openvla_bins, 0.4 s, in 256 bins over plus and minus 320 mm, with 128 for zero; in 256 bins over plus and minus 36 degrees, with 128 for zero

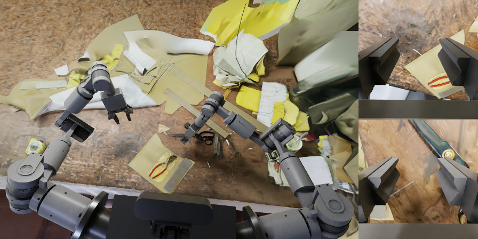R 44 104 1281, -22 40 89, 68 -59 44, 44. L -280 1 1167, 7 57 82, 95 -28 11, 46. Camera 1257, 2 -42 -91

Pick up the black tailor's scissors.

136 123 133 142 95 78 156 128 128 128 128 128 128 154
